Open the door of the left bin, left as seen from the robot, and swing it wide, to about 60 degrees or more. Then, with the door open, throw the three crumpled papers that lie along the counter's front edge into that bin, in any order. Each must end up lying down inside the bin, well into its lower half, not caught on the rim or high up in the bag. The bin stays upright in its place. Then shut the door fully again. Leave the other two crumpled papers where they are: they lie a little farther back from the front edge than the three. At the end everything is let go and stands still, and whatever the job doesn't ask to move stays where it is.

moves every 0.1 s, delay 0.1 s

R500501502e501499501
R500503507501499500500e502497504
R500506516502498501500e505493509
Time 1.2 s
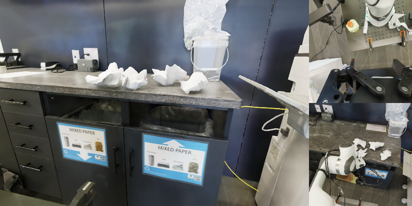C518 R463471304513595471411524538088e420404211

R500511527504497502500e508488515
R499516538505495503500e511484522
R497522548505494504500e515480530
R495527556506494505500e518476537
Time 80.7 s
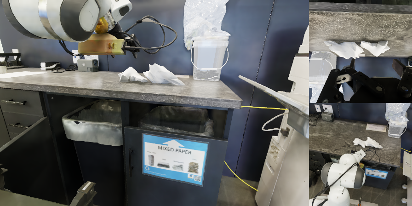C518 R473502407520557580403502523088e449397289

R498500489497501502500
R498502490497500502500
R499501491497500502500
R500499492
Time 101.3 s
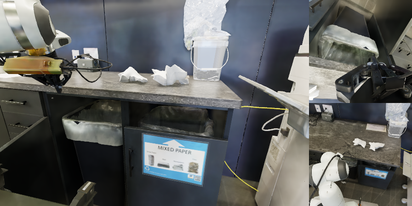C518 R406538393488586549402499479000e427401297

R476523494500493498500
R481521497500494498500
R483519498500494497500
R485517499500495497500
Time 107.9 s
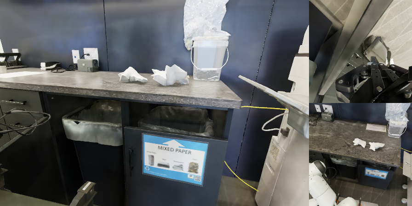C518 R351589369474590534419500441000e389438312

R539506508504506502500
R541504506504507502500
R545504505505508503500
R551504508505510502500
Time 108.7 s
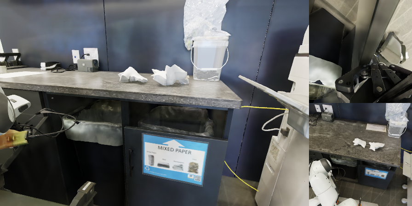C518 R375589376478587543411500455000e396441319

R548504520506511503500
R535504514505508502500
R535504517505509502500
R535503521506509503500
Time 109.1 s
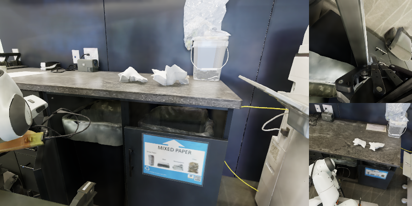C518 R389589381482586548407501464000e402443324

R538503526507510503500
R529504521506508503500
R530505527506508502500
R531505531506508502500
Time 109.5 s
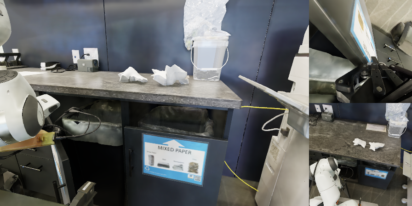C518 R398589387486584552404501472000e406444326

R532505537507509502500
R525505530506507502500
R526506533507507502500
R526506536507507502500
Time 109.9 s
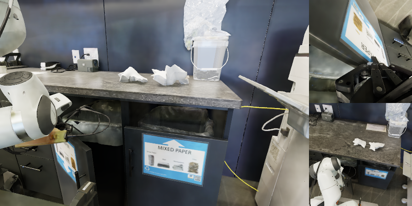C518 R405588395488582556402501478000e410446328

R526507538507507502500
R522507532506506502500
R520508530506505501500
R516508528505504501500
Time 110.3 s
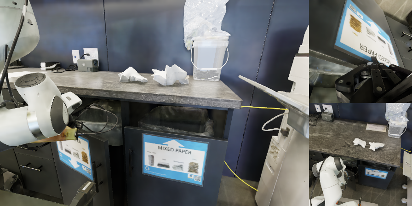C518 R412588403491580560401501484000e414448330

R512509525504503501500
R510510522504503501500
R508510518503502501500
R507510515503502501500
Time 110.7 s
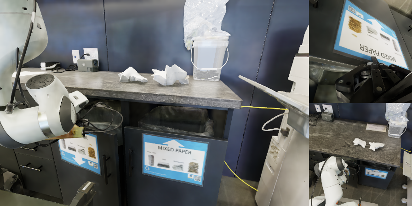C518 R415588410492578563401500487000e416451332

R506510513
R506510511
R505510511502501500500
R505510510
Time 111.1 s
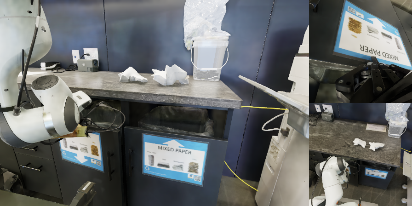C518 R417588413493577564401500488000e417452332

R504510508
R503510505
R502510503
R502510502
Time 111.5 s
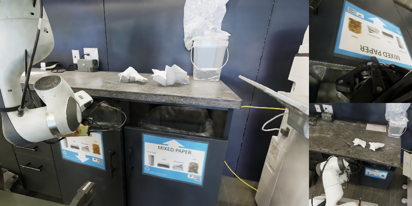C518 R418588415493576564401501488000e418453333

R501510501
R501509501
R499506501
R498502501
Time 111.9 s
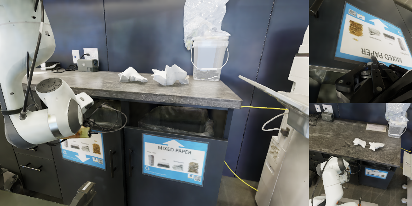C518 R419591415494576564401501489000e418455333

R496499501
R496497500
R498496499
R499497499
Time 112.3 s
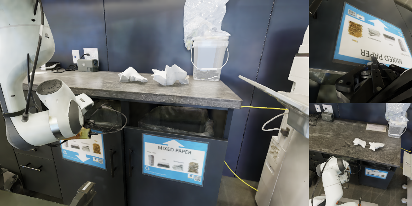C518 R418591415493576565401501489000e417456333

R501498498
R501498498
R501499498
R501499498
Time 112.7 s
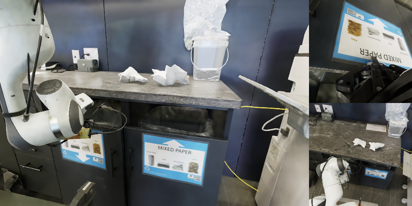C518 R418590416493576565401501488000e417456333

R501500497
R501500497
R501500497
R501500498
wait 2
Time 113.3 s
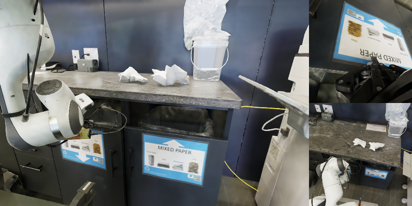C518 R418590415493576565401501488000e417456333

hold
R501499503500501500500
R502499506
R502499508
R502499511
R502499513500502501500
R502499514
R502500515
R502501517
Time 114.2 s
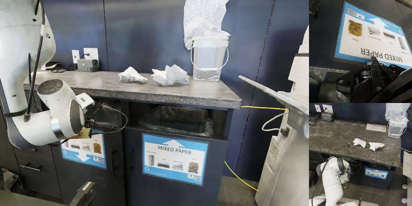C518 R419589417493575566401500489000e418456333

R501502516
R501503516
R501504516
R500505515
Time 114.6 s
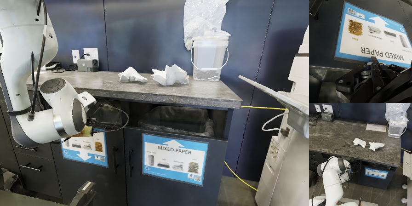C518 R420589419493575566401500490000e418456334

R500500500500500500500
hold
hold
hold
R501494486500500500536
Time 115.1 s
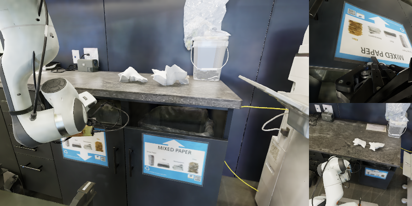C518 R420589419493575566401500489002e419456334

R501488473500500500536
R502483462499500500533
R502469454498500499540
R502455450497500498540
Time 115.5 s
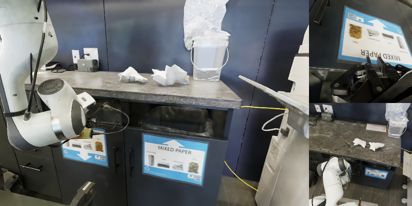C518 R420586410492574567401498489036e419450332

R502442449496499498540
R504434450495500497540
R505448462495500497538
R504465474496500497529
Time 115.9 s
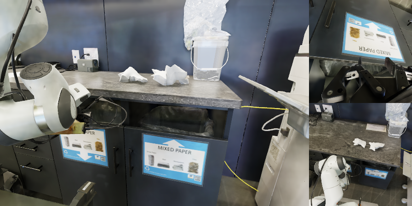C518 R421571399492575566401498490073e419438328

R503483484496499497520
R503495491497499497510
R502500496497499497500
R501500499497499497500
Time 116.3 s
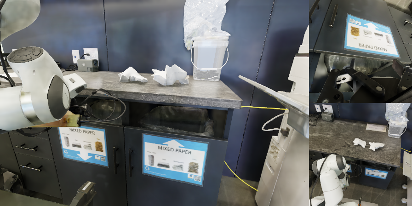C518 R421568396492576565401498490088e419432325

R501499500498499497500
R500497501
R500497501
hold
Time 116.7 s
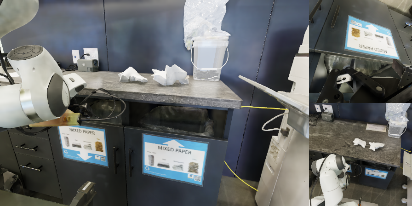C518 R421568396493577563401500489088e419431324

hold
hold
hold
hold
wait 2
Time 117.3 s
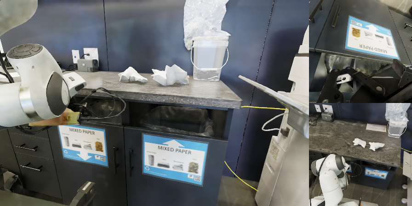C518 R421568395493577563401500489088e419430324

hold
hold
hold
hold
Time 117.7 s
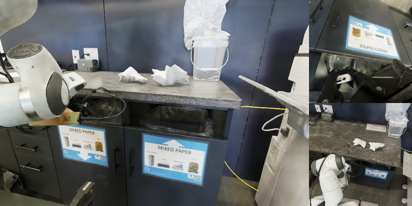C518 R421568396493577563401500489088e419430324

hold
hold
hold
hold
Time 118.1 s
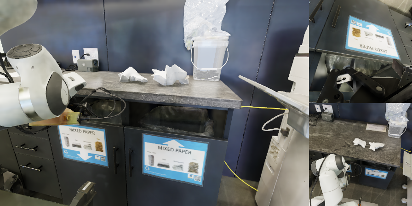C518 R421568396493577563401500489088e419430324

hold
hold
hold
hold
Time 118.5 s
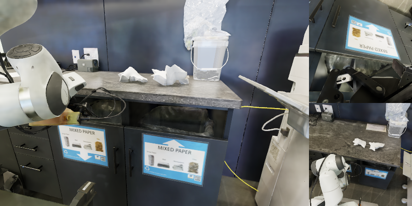C518 R421568396493577563401500489088e419430324

done
